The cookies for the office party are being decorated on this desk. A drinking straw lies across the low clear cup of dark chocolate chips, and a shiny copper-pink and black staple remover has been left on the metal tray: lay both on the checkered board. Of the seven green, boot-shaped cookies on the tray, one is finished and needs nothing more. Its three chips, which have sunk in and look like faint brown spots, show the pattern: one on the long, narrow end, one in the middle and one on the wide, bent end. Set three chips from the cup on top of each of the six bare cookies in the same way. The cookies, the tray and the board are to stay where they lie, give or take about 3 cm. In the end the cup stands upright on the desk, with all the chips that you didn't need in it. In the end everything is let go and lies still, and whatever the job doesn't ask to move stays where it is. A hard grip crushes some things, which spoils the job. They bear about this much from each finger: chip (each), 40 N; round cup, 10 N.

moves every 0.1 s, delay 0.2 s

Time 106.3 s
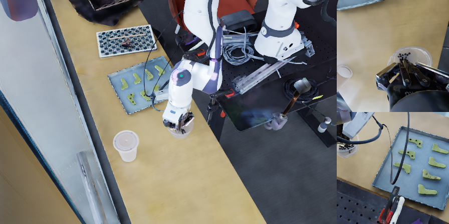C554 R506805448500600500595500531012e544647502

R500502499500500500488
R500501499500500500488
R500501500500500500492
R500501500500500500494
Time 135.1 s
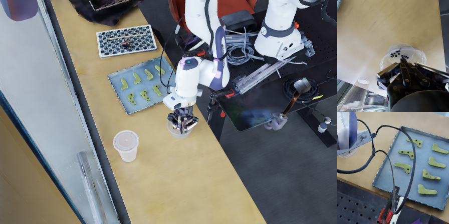C554 R510805444497596472598497480006e541648507

R478425531503502501494
R466437558508507500494
R458455580512510499494
R454473593515514498494
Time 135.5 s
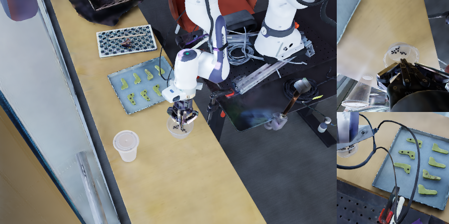C554 R507792449498596473597495475006e543640515

R455485593516517497494
R454491589516518497494
R451492585515518497494
R452502572511514498494
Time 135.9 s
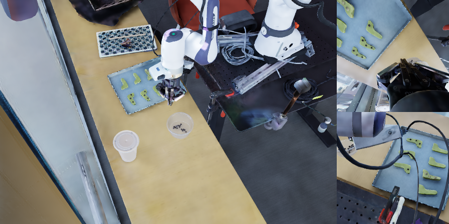C554 R495790479499599489591496459006e545633526

R454512561508510499494
R465521538504505500494
R474528518
R481524502
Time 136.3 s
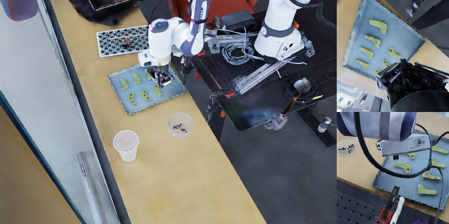C554 R485793502501600500585499447006e543635530

R482517494
R481506493500498503494
R480498494500498504494
R480494495500498505494
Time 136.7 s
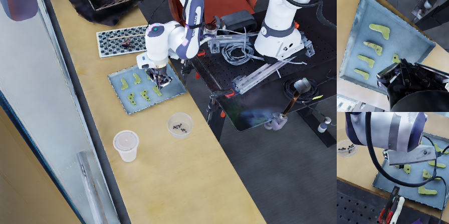C554 R486801504504600500584496445006e539640531

R480492495500498505494
R481493495500498504494
R482495495500498504494
R485497496500498503494
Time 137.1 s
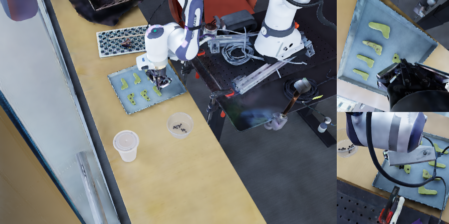C554 R484801503503600500584497446006e539642530

R490500497
R494501498
R495502499
R495501499
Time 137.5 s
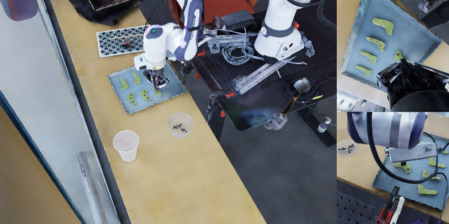C554 R482801503501600501585499447006e539642529

R495501499
R495501499
R495502498
R496503498
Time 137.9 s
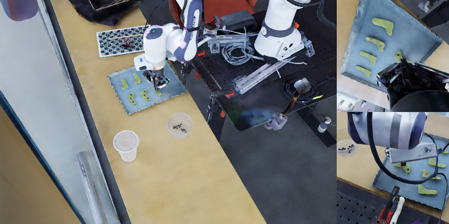C554 R482801503501600501585499447006e538642529

R498504499
R498504499
R499502499
R498501499
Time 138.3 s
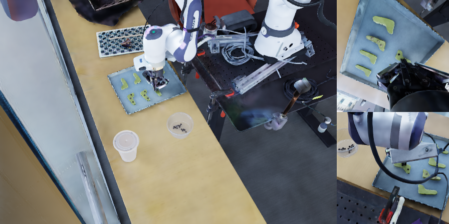C554 R481802502501600500585500447006e538643529

hold
hold
hold
hold
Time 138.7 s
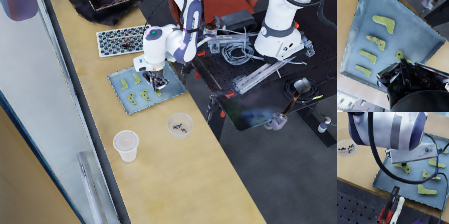C554 R481803502501600500585500447006e538643529

hold
hold
R501501500499500500514
R500501500500500500514
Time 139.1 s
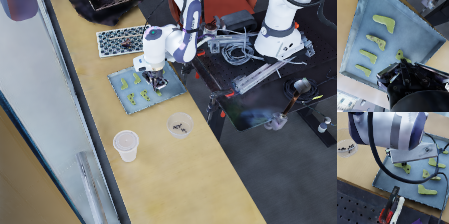C554 R480802502501600500585500447006e538643529

R501500501500500500514
R500500501500500500505
R501492501
R502485500
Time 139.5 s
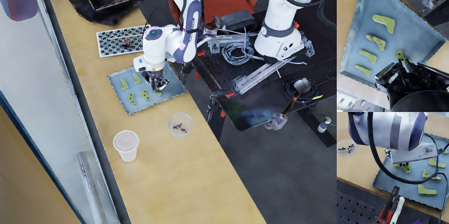C554 R481803502500600500585500447020e538643529

R502477500
R503468499
R512457486500501500492
R522448475500501499492
R535452457501502498494
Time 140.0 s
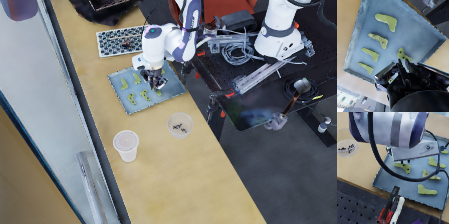C554 R478799501498600499585501447018e540640528

R544460444502504497500
R550472435503506497500
R552482431503506497500
R551488432503507497500
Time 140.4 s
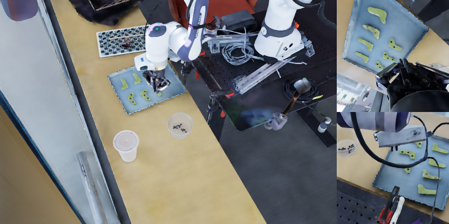C554 R485789484498600497585500447012e545634522

R548491435503507498500
R543491440503507498500
R539491444503506498500
R530494456504505499500
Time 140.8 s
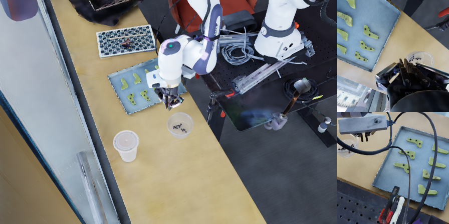C554 R499788460499600496583499444012e550632510

R522498465504504499500
R513502479504504499500
R507507490503504499500
R502510498503503499500
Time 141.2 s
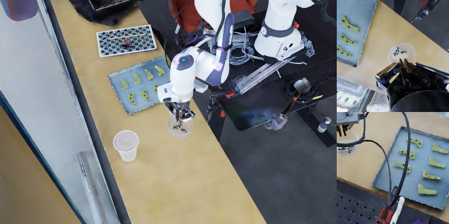C554 R508787446499600497582499442012e553633502

R500510503503503499500
R499508503503503499500
R500506502503503500500
R500503501502502500500
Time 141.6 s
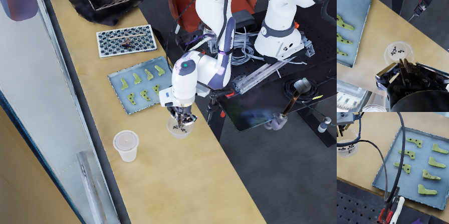C554 R508790445500600498581499442012e553634500

R501501501502502500500
R501500501502502500500
R500499501502502500500
R500499501502502500500
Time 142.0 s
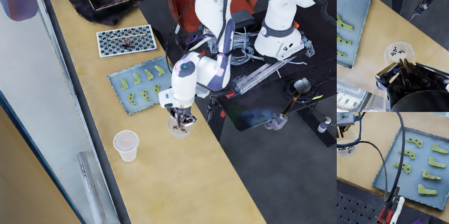C554 R508791445500600498581499442012e553635499

hold
R501500502
R500500503
R500500502
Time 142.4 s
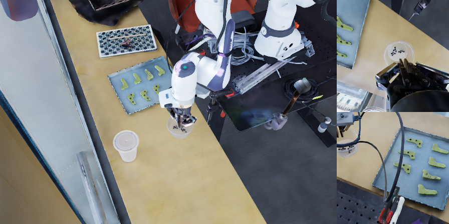C554 R508791445500600499580499440012e553635499

hold
hold
hold
hold
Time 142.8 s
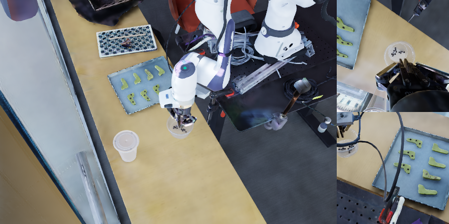C554 R508791445500600500580500440012e553635499

R501507505499495499506
R502514510499490498506
R502521509498491498496
R501526507498493498492
R501527500497496499495
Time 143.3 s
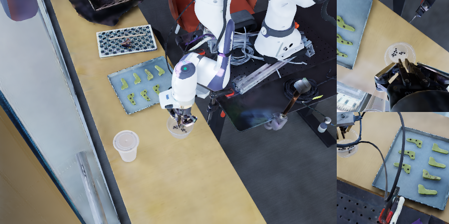C554 R509793447501600501583500444015e552637499

R500527494496497500500
R500521492496497500500
R499516491497497501500
R498509492497497501500
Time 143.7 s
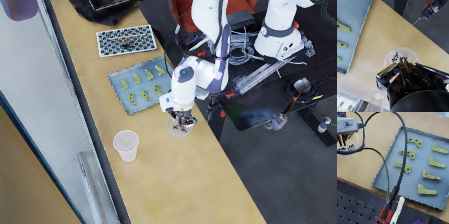C554 R510800448503600501584498445010e549641498

R497505493497498501500
R497502494497498501500
R497502496497498501500
R498503496497498501500
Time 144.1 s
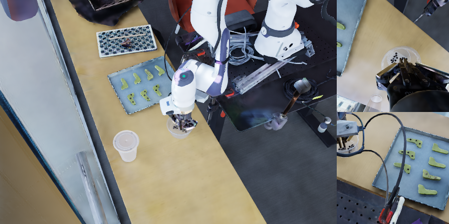C554 R510802447503600501584498446010e548643497

R499504496497498501500
R499505497497498501500
R499506497
R499505498
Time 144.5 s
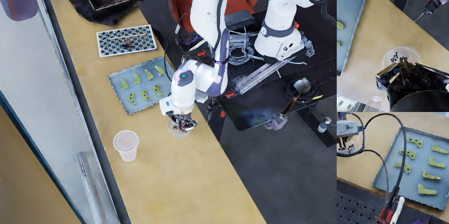C554 R510803447502600501584498446010e548644497

R499503497
R499502497
R499501497
R499502497
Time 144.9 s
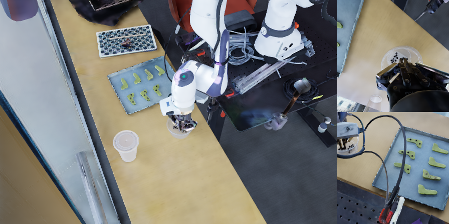C554 R510804447502600500584498446010e548644497

R499504498
R500505499
R500505500
R500505500
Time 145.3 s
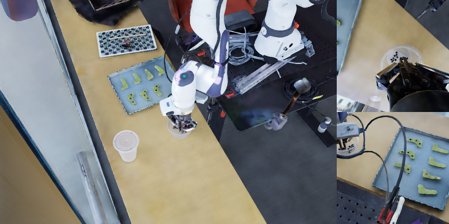C554 R510804447502600499585498447010e548645496

R500504499
R499503499
R500502499
R500502499500500500490
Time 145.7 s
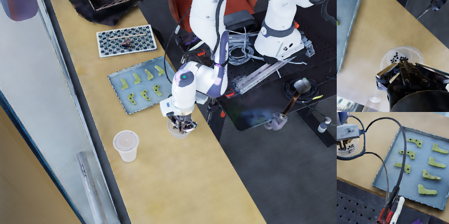C554 R510805447502600499585498448010e548646496

R500502499500500500490
R500502499500500500492
R500502499500501500494
R500502500500501500494
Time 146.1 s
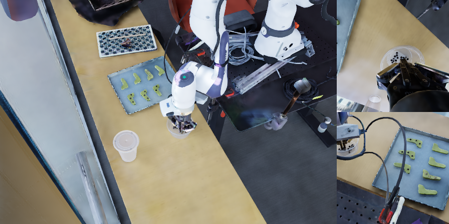C554 R510805447501600499585498448007e548646496

R501502500500501500494
R501502500
hold
hold
hold
R501501500
hold
hold
R501500500
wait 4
R501493501
R501486502
R501473502
R501461502
R496440513500498499494
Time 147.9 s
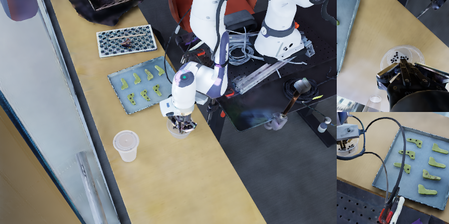C554 R509805446501600499585498447007e548645496

R493423526501496499494
R483433555502488499494
R474448579503482499494
R471469595503476499494
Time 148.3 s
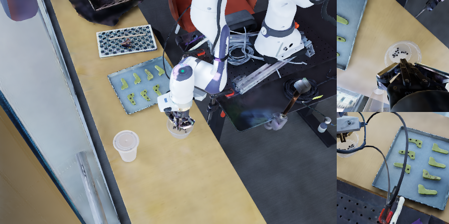C554 R505793448500600497585498448007e549639502

R470483599503471499494
R470492595503470499493
R470495589502471500493
R475507571501477500493
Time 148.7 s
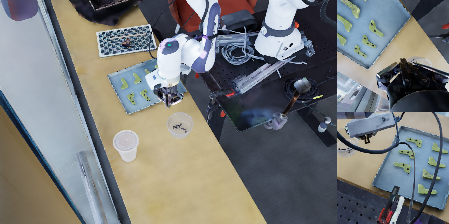C554 R493789476500600499595499468007e547633517

R479519555500484500493
R488525530500489500494
R491527513500492500494
R493520502500494501493
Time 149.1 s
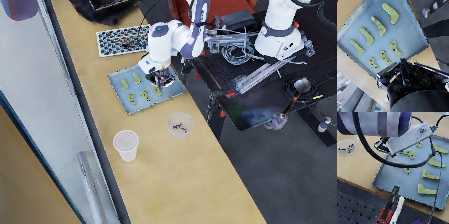C554 R486794497501600500598499483007e542636528

R493511498500495501493
R492502499500495502493
R492495501501495502494
R493492502501495502494
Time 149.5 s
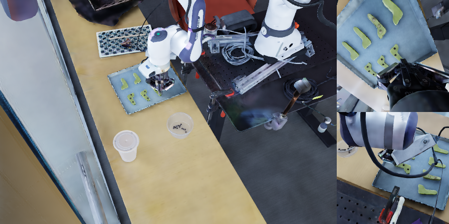C554 R486802497502600499599498484007e539642529

R494491503501496502494
R494492503501496501494
R495494503501496501494
R496495503501496501494
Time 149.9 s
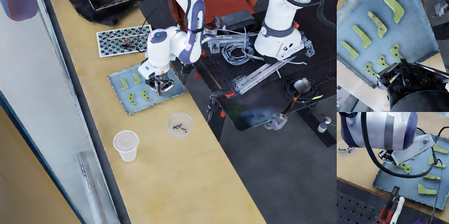C554 R486802496501600499599499485007e538643529

R497497503501497501493
R498497503501497501493
R497497502
R497497502
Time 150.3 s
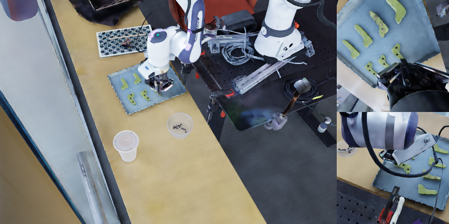C554 R485802497501600499599499486007e538643529

R497496502
R497497502
R497498501
R497500501
R498501501
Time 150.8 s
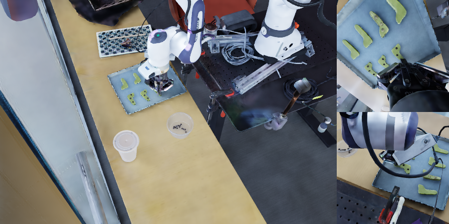C554 R485803497501600499599499487007e538643528

R498501501
R498500501
R498499501
R498498500
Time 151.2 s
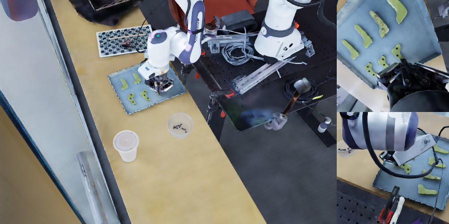C554 R485803497501600499599499487007e538643528

R498497500
R498497500
R499498501
R500498501
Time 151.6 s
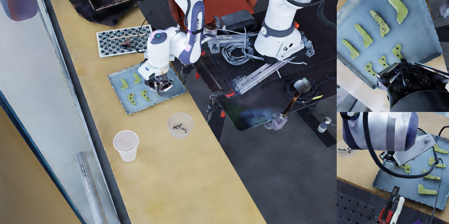C554 R485803497500600500599500488007e538644528

R500498501
R501498501
R501498501
R501498501
R501498501
R501498501
R501498501
R501498501
hold
R501499501500500500514
R501499501500500499514
R502499501500500499513
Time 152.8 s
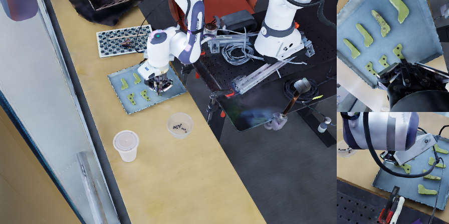C554 R484803497500600500599500488007e538644528

R502499500
R503492501
R503486501
R504477500
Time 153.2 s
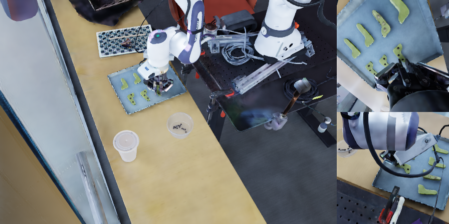C554 R484803497500600500599500489020e538643528

R505470498
R512460483500497499492
R519453469500493498492
R529460448501487498495
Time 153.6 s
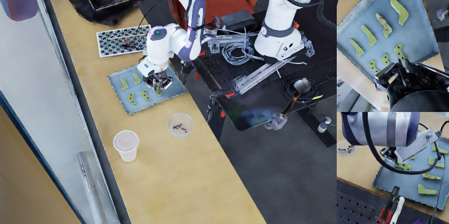C554 R483796497499600499599501489018e541638529

R536469434501482498500
R539483426501479498500
R540493422501477499500
R537499423501478499500
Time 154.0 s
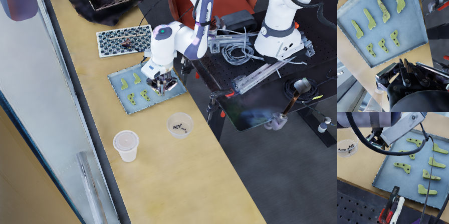C554 R491786479500600499600501506012e546632524

R533501426502479500500
R525504437502485500500
R517508446501490500500
R508513461501496500500
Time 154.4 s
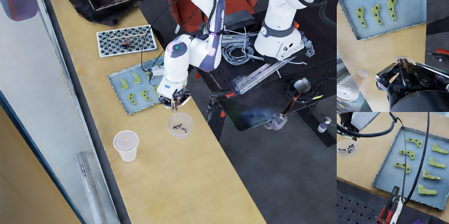C554 R504784456500600499596500528012e549631515

R502519472
R497520483
R495520489
R494518493
